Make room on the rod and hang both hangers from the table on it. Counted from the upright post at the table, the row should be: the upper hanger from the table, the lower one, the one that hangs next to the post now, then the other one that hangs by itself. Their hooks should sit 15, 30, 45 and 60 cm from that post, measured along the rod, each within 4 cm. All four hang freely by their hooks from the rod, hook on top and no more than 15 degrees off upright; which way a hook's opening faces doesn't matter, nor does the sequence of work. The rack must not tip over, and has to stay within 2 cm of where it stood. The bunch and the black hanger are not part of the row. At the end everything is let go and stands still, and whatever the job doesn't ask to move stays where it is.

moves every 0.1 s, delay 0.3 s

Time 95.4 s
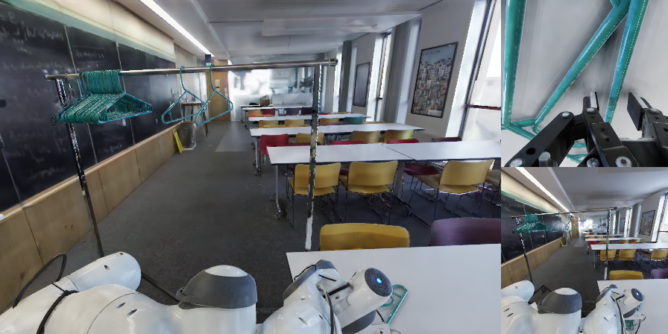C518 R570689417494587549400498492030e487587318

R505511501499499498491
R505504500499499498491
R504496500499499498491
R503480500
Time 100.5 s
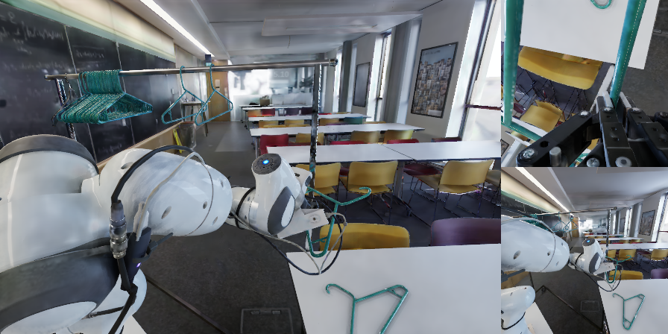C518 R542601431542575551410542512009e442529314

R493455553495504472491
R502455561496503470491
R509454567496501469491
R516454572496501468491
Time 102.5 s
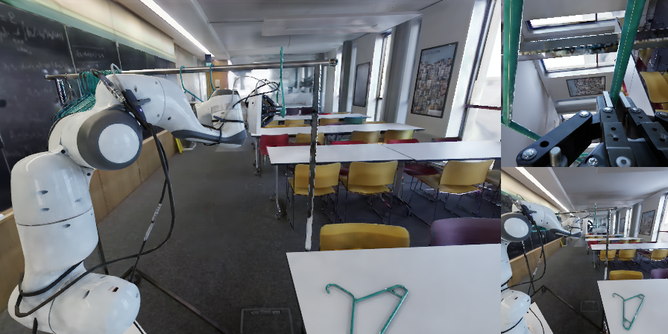C518 R532519504588501548494599509009e424519372

R514512518
R513514506
R512515499
R511514495
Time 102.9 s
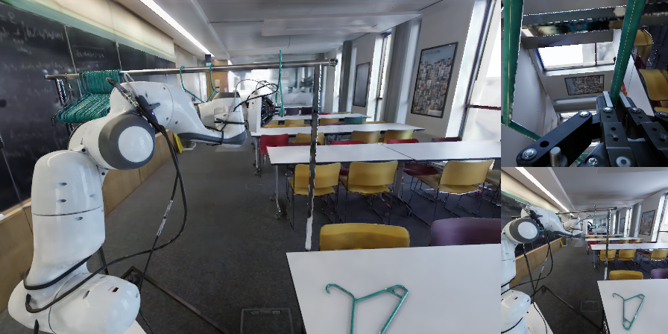C518 R532521514587501549494600508009e426523380

R509514493
R508511492
R508507491
R508504491
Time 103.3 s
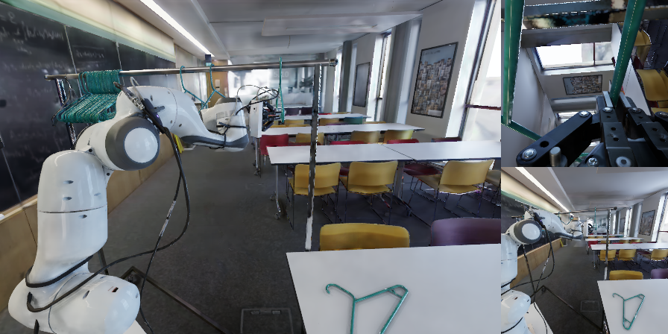C518 R533527517587502549495600506009e427525384

R508502492
R507502492
R507501492
R507501492
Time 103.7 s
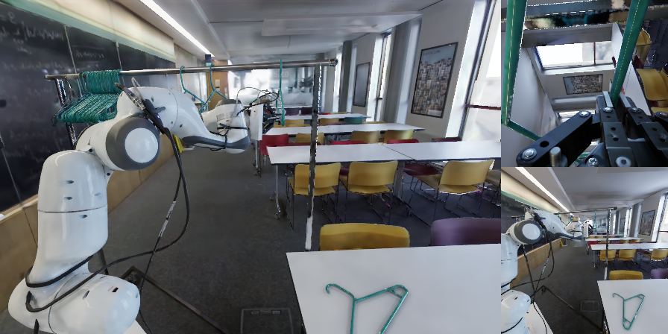C518 R533528517587501549495600507009e427525384

R504500494
R502499496
R499498498
R498498499
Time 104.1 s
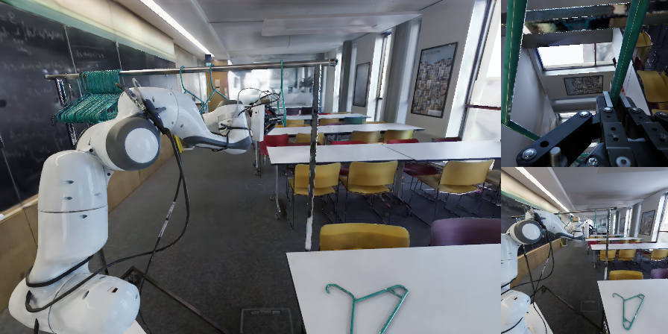C518 R535529516587501548495600507009e427525384

R499498498
R499498498
R500499498
R500499498
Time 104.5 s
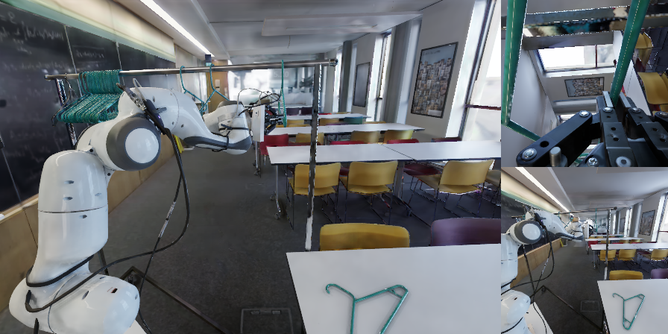C518 R536529516588500548496600507009e428525384

hold
hold
hold
hold
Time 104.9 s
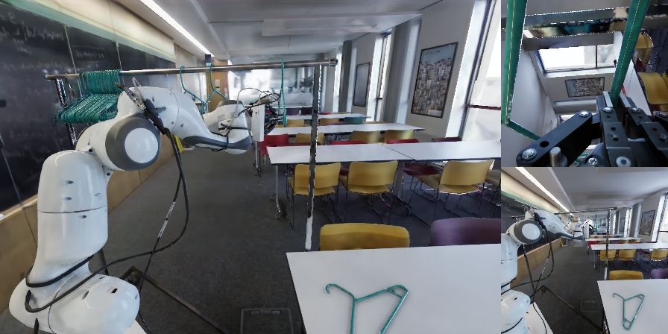C518 R535529515588500547496600507009e427525383

R500500501499500500529
R500500501500500500529
R500500501500500500528
R500500501500500500518
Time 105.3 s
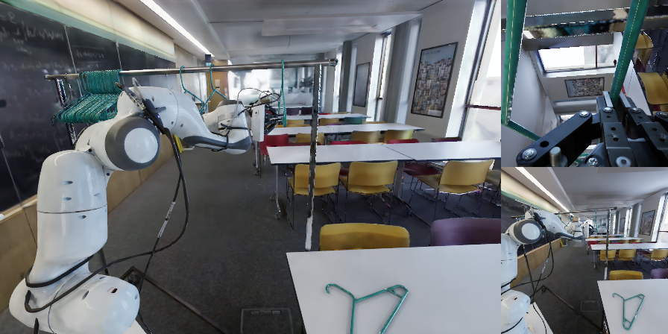C518 R535529515588500547496600507009e427525383

R500500501500500500509
hold
hold
hold
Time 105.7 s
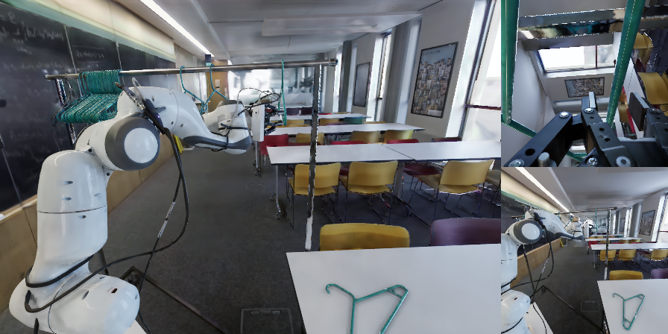C518 R535529515588500547496600507038e427525383

hold
hold
hold
hold
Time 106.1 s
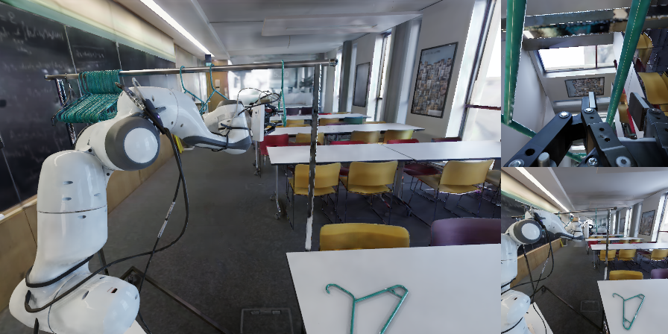C518 R535529515588500547496600507038e427524383

R492500499
R483500497
R469503492
R458507486499500501500
R470526478499502506500
R486543470498503511500
R507563463498505516500
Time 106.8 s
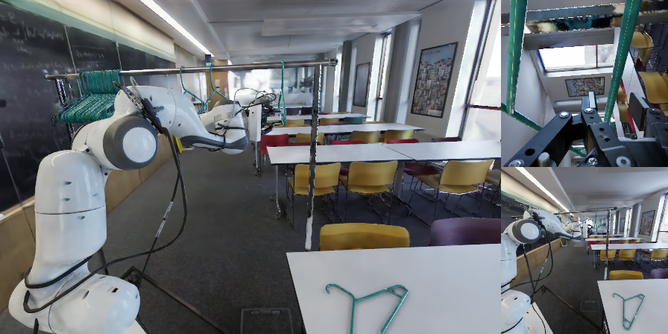C518 R533529516588500547496600507038e426524382

R520575460498506519500
R527581460498507521500
R528583462498506522500
R528582464499505522500
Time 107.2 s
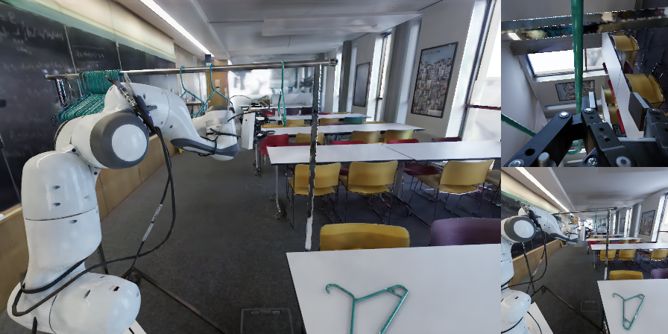C518 R528540509589509545488599505038e424521376

R529582467498504522500
R529582469498504522500
R530581471498504521500
R530580471498504521500
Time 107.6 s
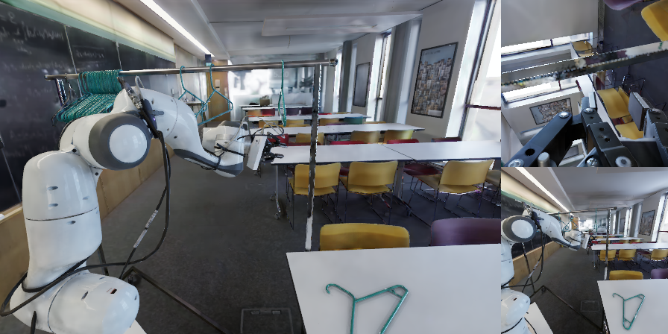C518 R537564497589528537468595504038e426521376

R530579471499504520500
R531577468500504520500
R531575466501504519500
R532572463503504518500
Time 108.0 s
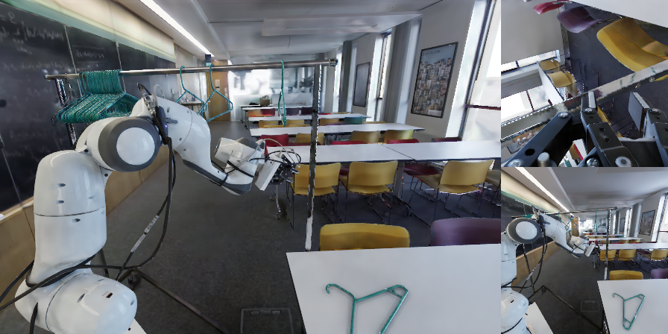C518 R544586488584545531451587505038e430523378

R531570462505505518500
R531568459507505517500
R531566457508506517500
R531563453510506515500
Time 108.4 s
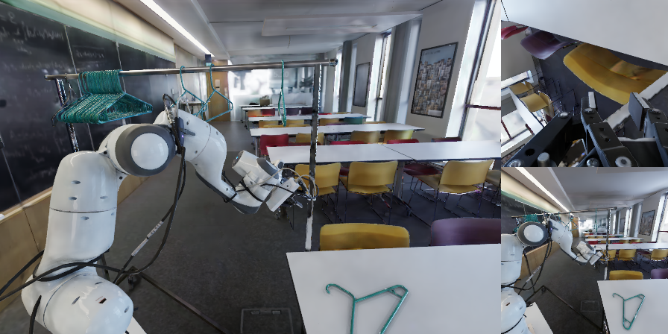C518 R555613475574563524433574509038e439528382

R531560451512507515500
R531557447514508513500
R531554445515508512500
R531551441517509511500
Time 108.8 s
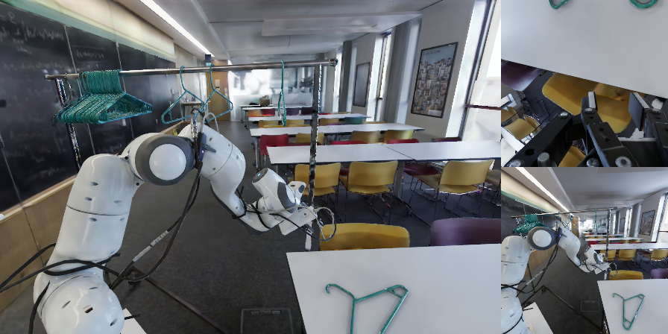C518 R564634460563575522422560520038e449533382

R530548439518510510500
R531545436520511509500
R531542435521512508500
R531539433523513507500
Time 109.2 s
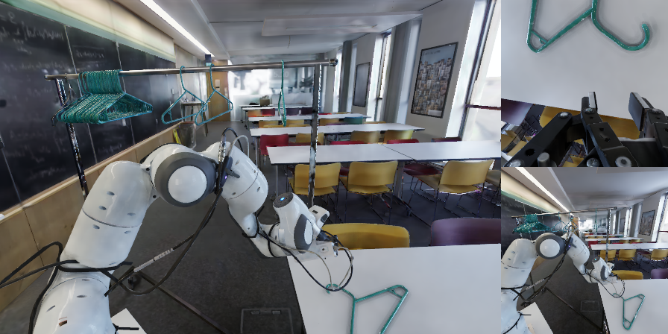C518 R572651441554580526418544536038e463539373

R531537431524514506500
R532534431525515504500
R533531433525515503500
R531526442522513501500
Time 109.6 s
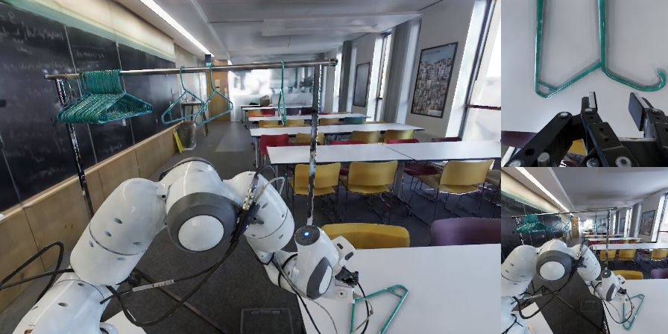C518 R580665420549581533420527553038e475547354

R529522451520511500500
R525516465516508499500
R521513476512506498500
R516509487508504498500
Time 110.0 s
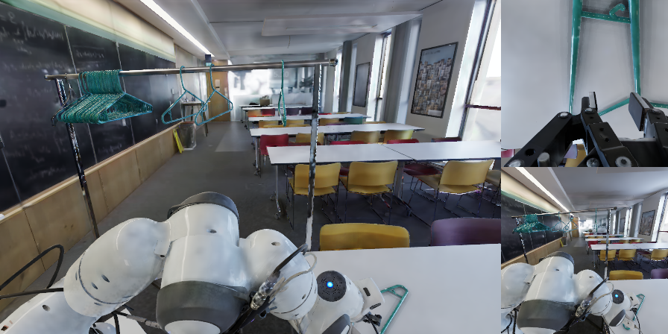C518 R586674399548577542428508569038e481560330

R512506495504502498500
R509503499
R507501499
R506502497
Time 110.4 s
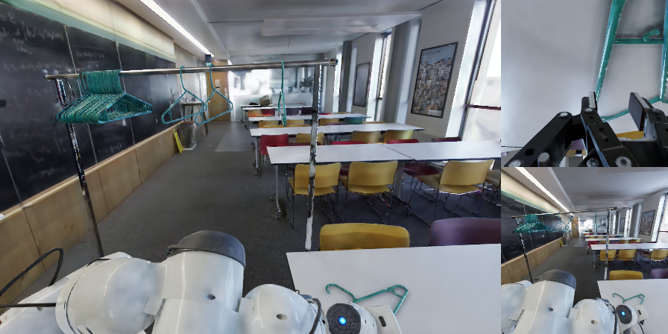C518 R591677391551572547433499574038e482569317

R506503496
R505503496
R503503497
R502502498
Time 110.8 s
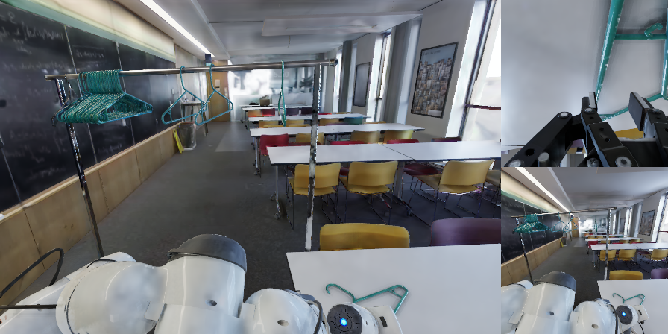C518 R592677391551571548433498574038e482571317

R501501499
hold
hold
hold
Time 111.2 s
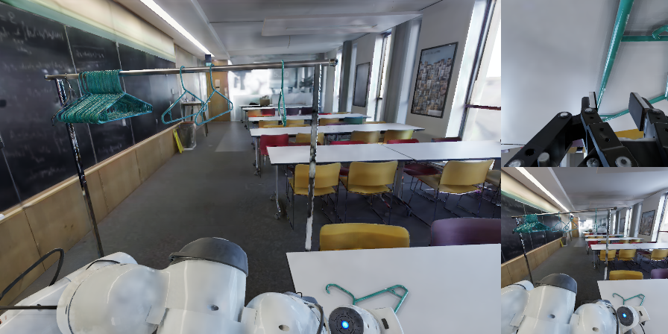C518 R593678391552571548433499574038e482572317

hold
hold
R500508500
R500516500
